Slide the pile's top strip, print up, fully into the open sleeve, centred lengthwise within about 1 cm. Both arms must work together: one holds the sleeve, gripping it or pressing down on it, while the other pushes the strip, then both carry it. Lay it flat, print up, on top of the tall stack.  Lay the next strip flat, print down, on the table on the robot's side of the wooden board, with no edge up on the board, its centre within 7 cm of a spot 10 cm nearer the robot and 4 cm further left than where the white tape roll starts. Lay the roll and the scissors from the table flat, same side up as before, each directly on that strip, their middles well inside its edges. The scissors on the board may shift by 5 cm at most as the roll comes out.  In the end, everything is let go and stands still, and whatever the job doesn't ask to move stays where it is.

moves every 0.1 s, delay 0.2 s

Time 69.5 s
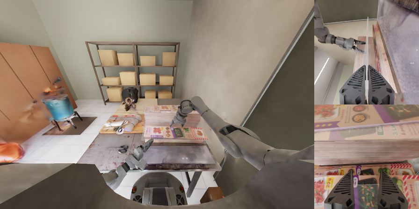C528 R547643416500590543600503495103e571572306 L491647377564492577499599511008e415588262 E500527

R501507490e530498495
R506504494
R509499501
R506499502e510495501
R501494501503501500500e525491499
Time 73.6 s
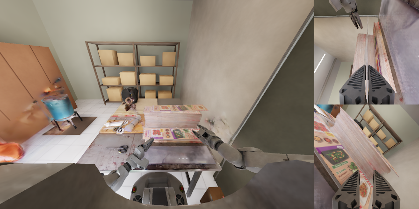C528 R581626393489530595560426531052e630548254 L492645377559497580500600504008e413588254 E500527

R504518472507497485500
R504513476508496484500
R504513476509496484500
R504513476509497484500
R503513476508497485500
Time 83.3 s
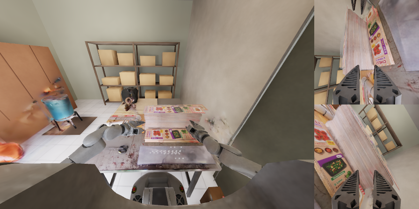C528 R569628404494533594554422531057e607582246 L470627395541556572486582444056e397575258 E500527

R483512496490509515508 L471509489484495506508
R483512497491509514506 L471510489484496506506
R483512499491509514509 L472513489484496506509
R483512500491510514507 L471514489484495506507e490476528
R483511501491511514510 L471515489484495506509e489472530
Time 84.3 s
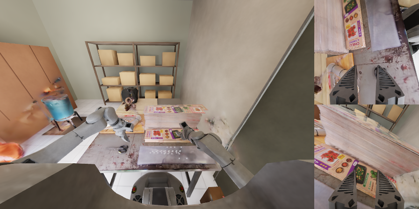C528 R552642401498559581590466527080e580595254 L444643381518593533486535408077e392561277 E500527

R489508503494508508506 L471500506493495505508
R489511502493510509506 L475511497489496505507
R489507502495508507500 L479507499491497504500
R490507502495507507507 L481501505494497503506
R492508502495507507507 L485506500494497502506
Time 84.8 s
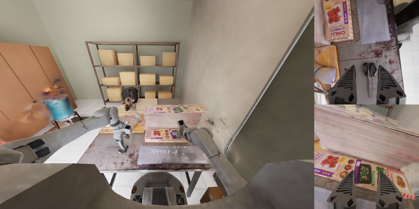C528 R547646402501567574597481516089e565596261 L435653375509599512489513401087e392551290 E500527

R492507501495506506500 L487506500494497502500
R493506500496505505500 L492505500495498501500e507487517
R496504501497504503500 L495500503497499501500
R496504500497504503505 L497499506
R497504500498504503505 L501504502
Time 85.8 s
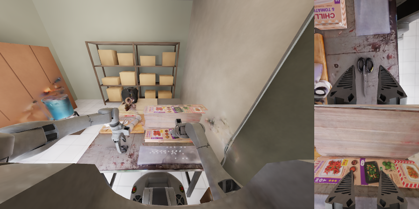C528 R541652403501575566600497502098e550594268 L427661373504600500493501400092e396541301 E500527

L502501500e502493506
R502501499 L503500499e502493505
R502502499 L500494506
R502502499 L501497503
L501498502
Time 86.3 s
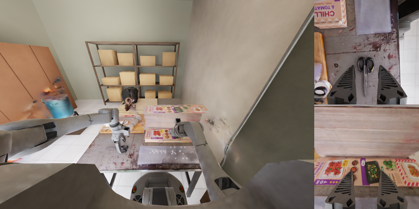C528 R540652403501576565600499499098e547593270 L427662373504600500493501400092e396540302 E500527

hold
hold
hold
hold
hold
hold
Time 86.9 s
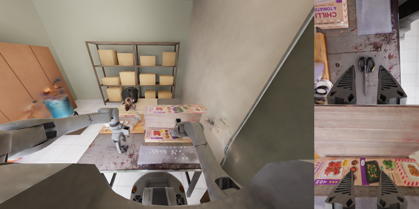C528 R541652403501577564600499499098e548593270 L427662374505600501493501400092e396539302 E500527

hold
L500507501
L499513501
L501511499
L501512497e506497507
L501513498e506496508
L500503506
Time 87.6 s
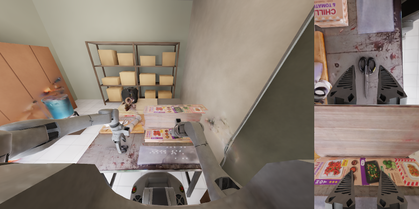C528 R541652403501577564600499499098e548593270 L427665373505600501494501400092e397540303 E500527

L501503504
L501507500
L501506499
L502506498e505497506
L501507498e505497507
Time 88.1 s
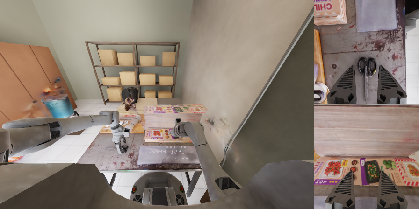C528 R541652403501577564600499499098e548593270 L426668375504600501494502400092e399539304 E500527

L501502505
L501503503
L502503500499501500482
L501502499499501500482
L501501499499500500492
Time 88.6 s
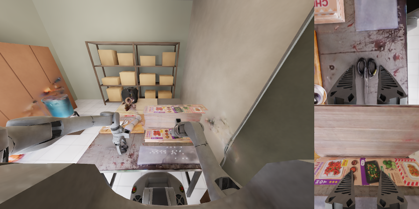C528 R541652403501577564600499499098e548593270 L427671374504600501494501400087e400539306 E500527

hold
hold
hold
L500500500500500500481
L500500500500500500481
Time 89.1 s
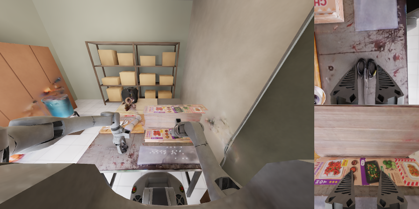C528 R541652403501577564600499499098e548593270 L427671374504600500493500400073e401539306 E500527

L500500500500500500484
L500500500500500500484
L500500500500500500484
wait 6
L500498500
L500496500
L500488501
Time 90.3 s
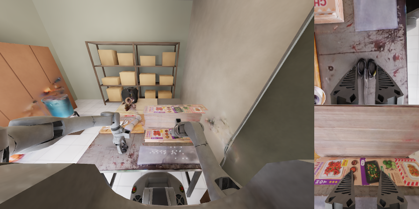C528 R541652403501577564600499499098e548593270 L427671374504600500493500400070e400539306 E500527

L500481501
L499485491501493500490
L499492483500489500490
L498499479500489500490e489492491
L499501488500494500490e494493496
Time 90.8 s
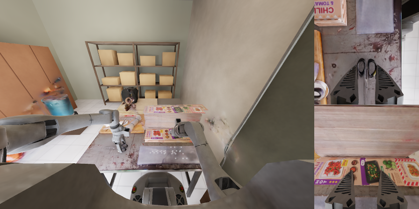C528 R541652403501577564600499499098e548593270 L427665371505600501499501400070e397536304 E500527

L497501496501496500490
L499505496501496500490
L499508491500496500490
L500506494
L500506497
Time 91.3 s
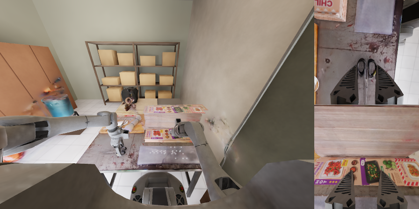C528 R541652403501577564600499499098e548593270 L427666365505600501509501400070e394535301 E500527

L500507499
L501508500
L502508500
L502508500
L502505499
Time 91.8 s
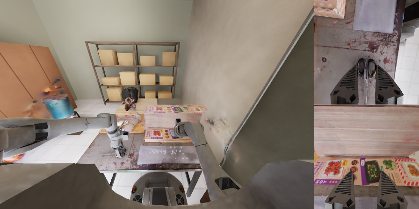C528 R541652403501577564600499499098e548593270 L426669364504600501511501401070e394536301 E500527

L502503499
L502502499
L502502499
L502502499
L502502500
L501502500
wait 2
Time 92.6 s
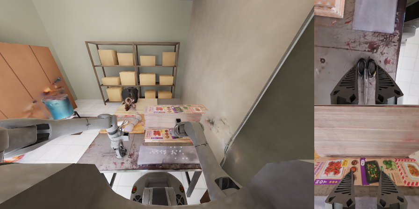C528 R541652403501577564600499499098e547593270 L427670364505600501511501401070e395537301 E500527

hold
hold
R489500504 L500500500500499500514
R478500509499500500500
R468496514 L500500500500500500518
R465494517499500500500 L500500500500500500509
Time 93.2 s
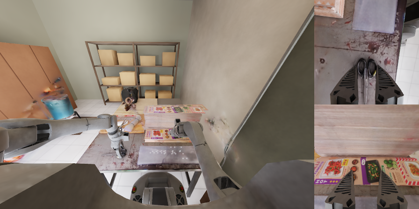C528 R538653403501577563600499499098e546592271 L427671364505600501511501401076e395537301 E500527

R474495513 L500500500500500500505
R473494515
R469496516500500500500e490489518
R474495513e495491516
R477494514500500500500 L500498500
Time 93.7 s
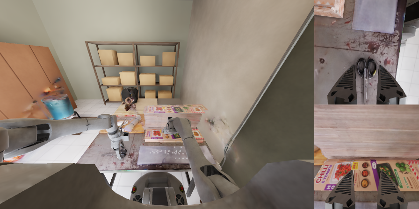C528 R524654408501579561600499499098e537587277 L427671364505600501511501401088e395537301 E500527

R470495515 L500496500
R473494513500500500500 L499496501
R475494514e494487518 L499488502
R470494516499500499500e493483522 L499479502
R479494514 L498482503
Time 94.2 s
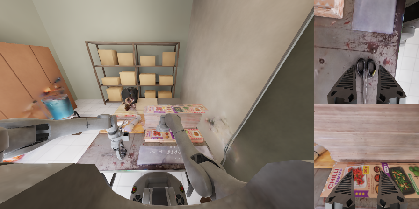C528 R510653413501580560600500499098e532581284 L427670364505600501511500401089e394537300 E500527

R481495518 L503477505504500501500
R479502521 L509469506507500500500
R485505525 L516469509513501500491
R494506526 L521475509517502500491
R499505521e505481524 L525480503518503499489
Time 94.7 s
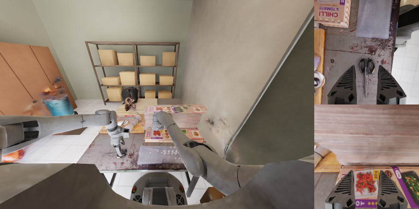C528 R500656420501581558600499499098e529573294 L431658365505600509510508401087e390532297 E500527

R500502517e505484520 L526482502518503499494
R507499513 L526485501517502500490
R502496508 L527486502517502500494
R499496504 L528488503518503499492
R498497503 L529491503518503499495
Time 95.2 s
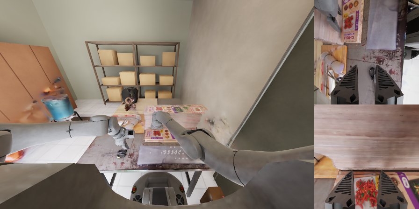C528 R499659426501581559600499499098e529566301 L444647370507591541506541409068e385533288 E500527

R498497502 L529496502517503500492
R498497502e506500504 L532499502517503499495
R499498501e507501504 L535504501517503499493
R507498504 L535507501517503499500
L536509502516503499494
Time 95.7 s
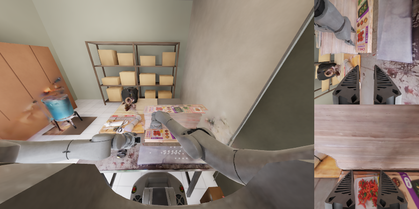C528 R498658427501581559600499500098e530567302 L459641374510571569502570428056e388545285 E500527

L536510502516503499500
L537510503517503499495
L538511503517503499500
L539513503517503499494
Re506500504 L538515504517503499500
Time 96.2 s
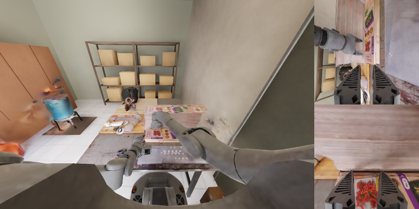C528 R499658427501581559600499499098e531567302 L476643378514545588499589455047e399565284 E500527

Re506500504 L526513500509502499500
R505500503 L515517501503501499500
L509517507503501499500
R498501499 L508519507503501500500
L507517506
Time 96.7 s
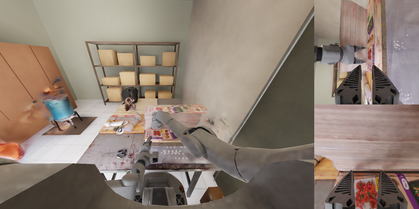C528 R499658427502580559600499499098e532567303 L487649381517526595499596474041e412579282 E500527

L506513505501500500500
L504510504e508507496
L503509502e505505496
Re505499504 L503510500
Re506500504 L502508501
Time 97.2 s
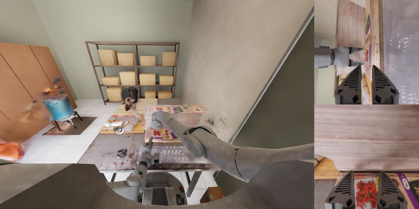C528 R499658427501581559600499499098e532567303 L489656384517523596498597477041e418582281 E500527

R505499502 L501507502
L501507502
R500502499 L501505502
R500503498 L501503501
R498501499
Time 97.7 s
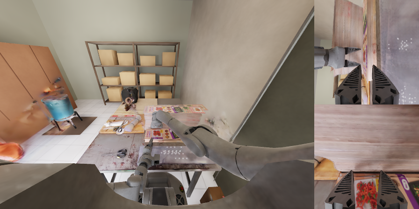C528 R499657428501580560600499499098e533568303 L490659384518524596498597476041e420584281 E500527

hold
hold
hold
hold
hold
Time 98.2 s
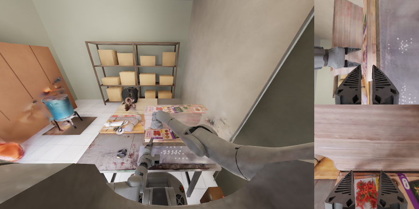C528 R499658427501581559600499499098e534568303 L490660385518524596498597476041e420584281 E500527

R500502500 L500498504
R500503500 L500496508501501501500
R499503500499500501500 L500494510501501502500
R499503500 L501494509
R499502500 L500495507500501502500
R498502500 L500496507
R498503500 L499496508501500502500
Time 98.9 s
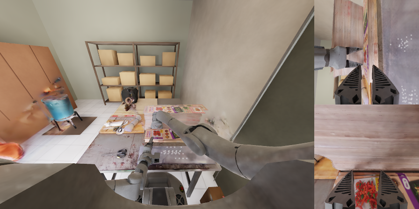C528 R499659427501581559600499499098e533567304 L490658387518524595497597476041e420583283 E500527

R498502500 L500497506
R499502500 L500498505
R499502501 L500498505
R499502501 L500499504
L501499502
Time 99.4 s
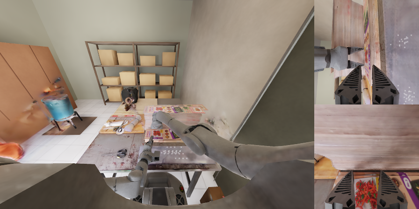C528 R499660427501581558600500499098e533567304 L490657390518523596496597477041e420582284 E500527

hold
hold
hold
hold
hold
hold
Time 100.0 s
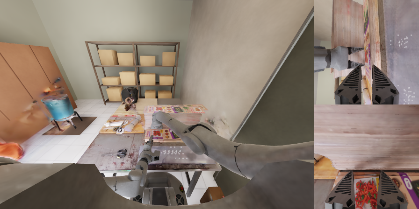C528 R499661427501581558600500499098e533566304 L490657390518523596496597477041e421582285 E500527

hold
L500500502
L500500503
L499500503
L499501503
L500501503
L500501504
L500500504
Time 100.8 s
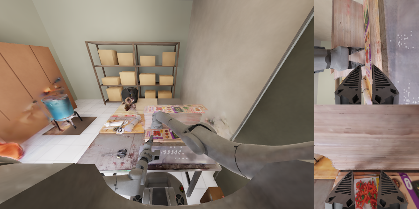C528 R499661427501581559600500499098e533566304 L490657392518523596495597477041e421582285 E500527

L500501504
L500501504
L500501504
L499500502
hold
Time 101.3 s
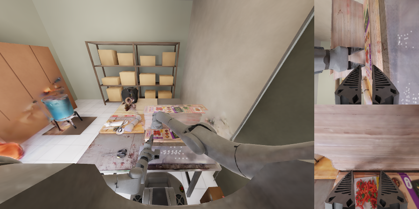C528 R499660427501581559600500499098e533566304 L490657393518523596495597477041e421582286 E500527

hold
L498501501
L498501501
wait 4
L500501501
L500501502
L501500503
L501499503
L501499502
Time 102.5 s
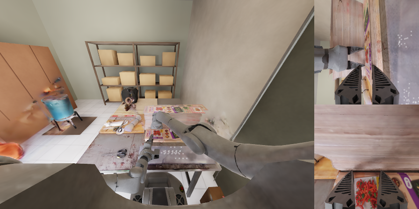C528 R499660427501581559600500499098e533566304 L490657394518523596495597477041e421581286 E500527

hold
L501497501
L501496501
L500495501
L499494501
L499494501
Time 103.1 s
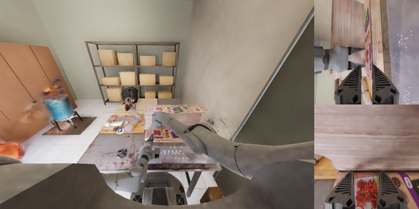C528 R499660427501581559600500499099e533566304 L490656394518524595496597477041e421581287 E500527

L499494501
L499496501
L499497501
L499498501
hold
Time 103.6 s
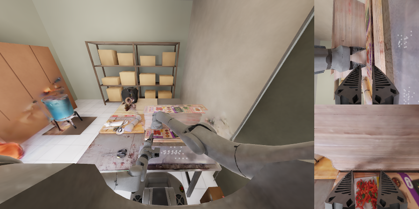C528 R499660427501581559600500499099e533566304 L490655394518524595496597477041e420580287 E500527

hold
L500499500
L500499499
L500499498
L501500497
L501501497
L501502498
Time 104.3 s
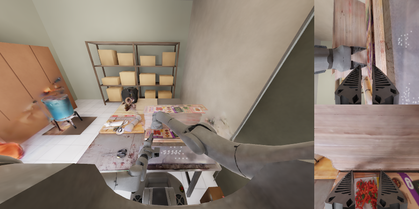C528 R499660427501581559600500499099e533566304 L490654394518523596495597477041e420580287 E500527

L501502498
L501502498
L501502500
L501501502
L501501503
L502500504
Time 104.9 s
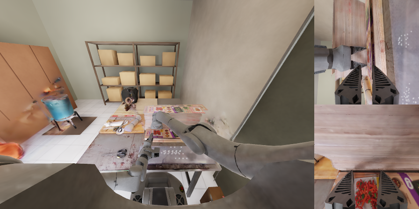C528 R499660427501581559600500499099e533566304 L490654394517523596495597477041e420580287 E500527

L502500505
L501500505
L501500504
L501500502
hold
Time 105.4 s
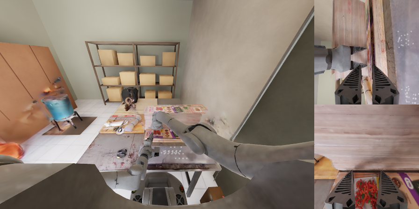C528 R499660427501581559600500499099e533566304 L490654396518523596495597478041e420580288 E500527

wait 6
R500497499
R500493498
R502490490
R505488484
R506489479
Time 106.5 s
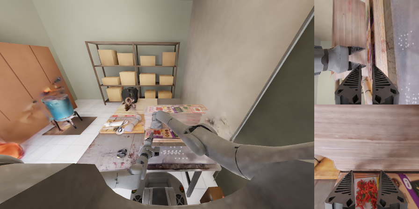C528 R499657427501581559600499499099e534568303 L490654396518523596495597477041e421580288 E500527

R507488476
R513488475500501500500 L500500501500500499479
R519489474501501500500 L500500501499500498479
R525492475502500500500 L499501500499500498472
R529494476503500500500e509523467 L499501500500500498482
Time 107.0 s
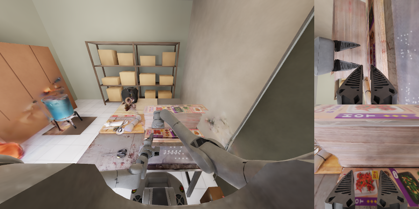C528 R503648418501580560600499499099e540579294 L490654396518523596496597477023e420580288 E500527

R532495476e505521466
R515501480500500501500 L499502499
R517499483502500500500
R527494481
R532493477502500500500e508513471
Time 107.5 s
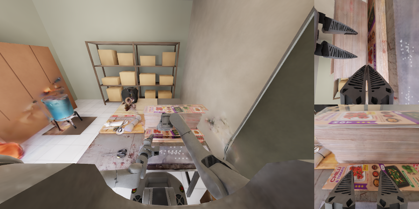C528 R514644409501577564600500499099e545588281 L490654397519523595498597477002e420580288 E500527

R520497484e500508478
R517500482501500500500
R525495481503500500500
R532494478
R521499484501500499500e507506482
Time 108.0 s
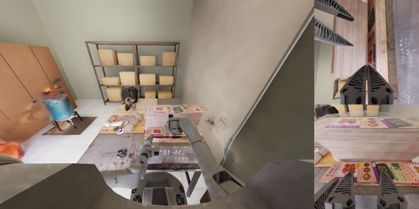C528 R526639401501574567600500499099e549593271 L490654397519523595498597477002e420580288 E500527

R521499486502500499500e508505481
R527498483
R535498480502501500500
R520500485
R521501486501500500500
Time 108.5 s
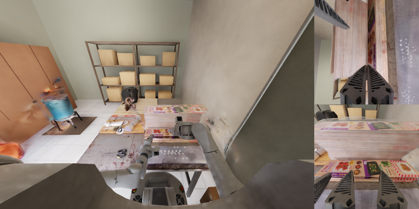C528 R539636394501571570600499498099e557596261 L490654397519523595498597477002e420580288 E500527

R528498485502500500500
R535499482
R522501487
R522501488502500500500e529497481
R528499485e538495474
